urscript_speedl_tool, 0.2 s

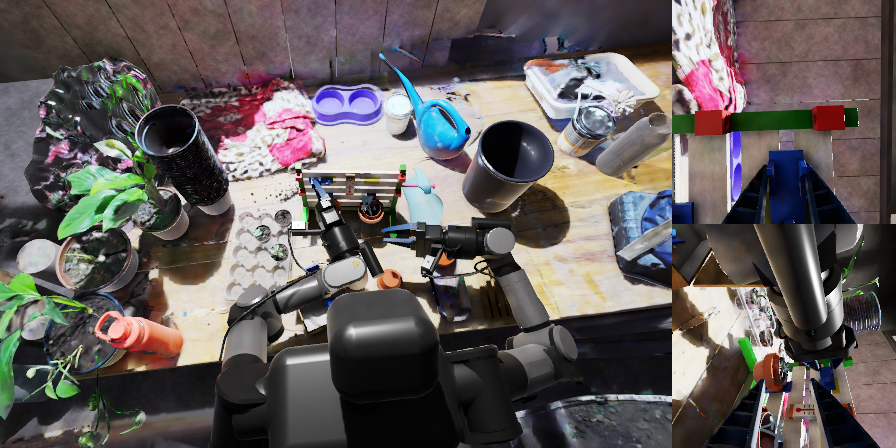R 123 958 375, -97 19 15, -15 -96 23, 38. L -73 936 520, -41 -1 91, 0 -100 -1, 27. Camera 1137, -2 92 39, 100 2 0

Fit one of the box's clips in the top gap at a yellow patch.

speedl(in_tool([0.000, 0.000, 0.000, 0.00, 0.00, 0.00]), a=5) # right
rq_move(158) # right
speedl(in_tool([-0.003, 0.001, 0.011, 0.00, 0.00, 0.00]), a=5) # left
rq_move(255) # left
